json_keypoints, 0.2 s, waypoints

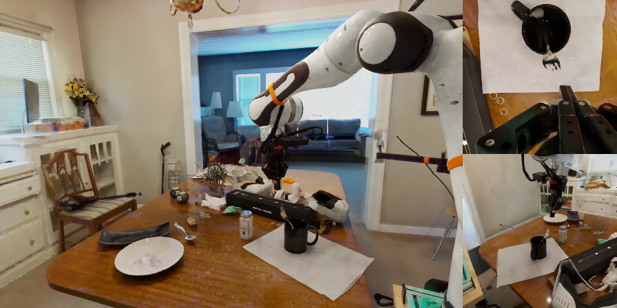R 485 -312 217, -15 11 -98, 36 93 5, 0. Camera 210 561 519, 46 -87 -19, -88 -47 -1
{"arm": {"points": [503.7, -324.8, 334.6, 481.8, -321.2, 216.2, 489.0, -302.5, 217.2]}}

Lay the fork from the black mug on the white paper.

{"arm": {"points": [487.8, -317.8, 325.3, 469.6, -338.6, 204.7, 489.5, -282.0, 206.9]}}
